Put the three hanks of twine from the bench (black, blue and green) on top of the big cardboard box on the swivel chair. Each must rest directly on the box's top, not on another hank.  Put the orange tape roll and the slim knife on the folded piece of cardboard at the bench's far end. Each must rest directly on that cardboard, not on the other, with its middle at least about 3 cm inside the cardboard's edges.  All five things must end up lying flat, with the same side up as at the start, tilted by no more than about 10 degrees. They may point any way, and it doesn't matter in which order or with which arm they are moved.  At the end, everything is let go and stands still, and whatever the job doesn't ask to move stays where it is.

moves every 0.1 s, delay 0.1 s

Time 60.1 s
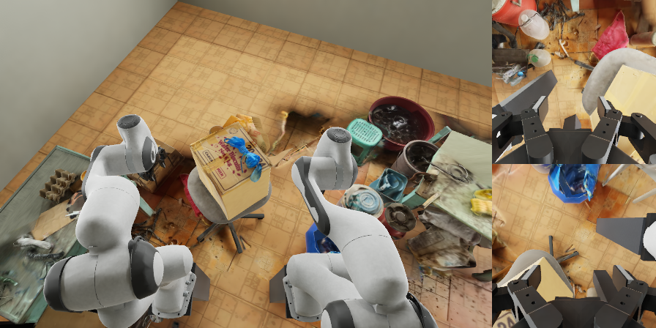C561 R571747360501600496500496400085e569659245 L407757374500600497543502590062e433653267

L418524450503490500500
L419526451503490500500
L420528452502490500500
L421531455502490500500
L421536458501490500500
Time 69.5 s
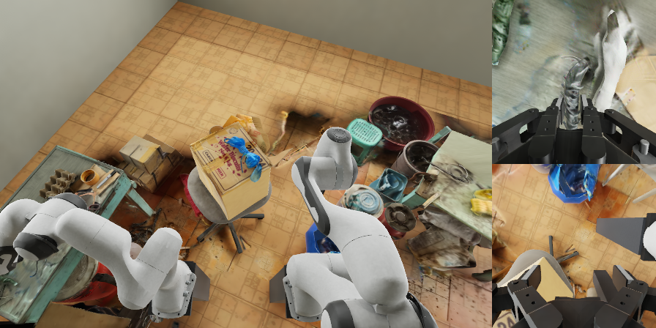C561 R571747360501600496500496400085e569659245 L253828312498600501496499600019e359706311

L572428521498514496490
L587440527499517496490
L594448529499519497490
L595452528499520498490
L594453526499520498490
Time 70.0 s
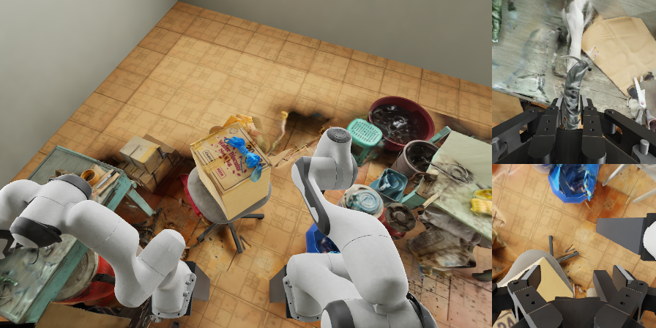C561 R571747360501600496500496400085e569659245 L274807325499600500514500599019e375682314

L593452525499521498490
L591451525500521499490
L589450525501520499490
L588451526501520499490
L588452525501519499490
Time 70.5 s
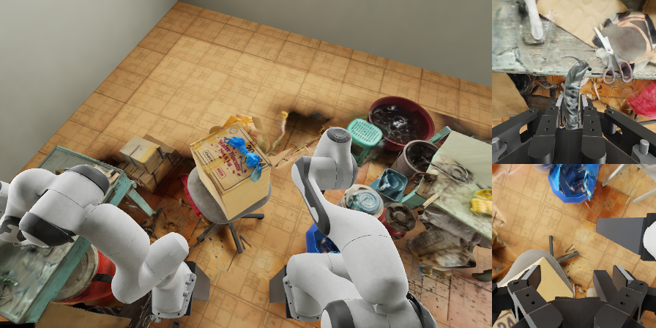C561 R571747360501600496500496400085e569659245 L302791340500600499538501592019e396664309

L588454526501518499490
L589456525501518498490
L589458526501518498490
L589460526500519498490
L588462526500519499490
